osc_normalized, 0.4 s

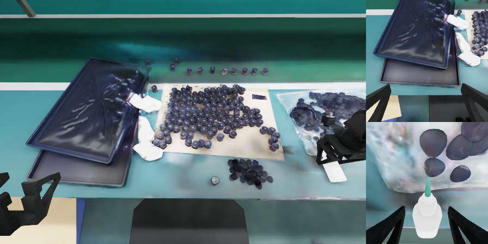R 363 -429 20, -27 -1 -96, 3 -100 0, 61. L 277 323 200, 71 0 -70, 0 -100 0, 99. Base. Camera 218 25 522, 49 1 -87, 0 -100 -1

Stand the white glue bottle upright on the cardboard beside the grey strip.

[0.007, 0.001, -0.016, 0.000, 0.000, 0.000, -0.08, 0.000, 0.000, 0.000, 0.000, 0.000, 0.000, -0.99, 0.000, 0.000, 0.000]
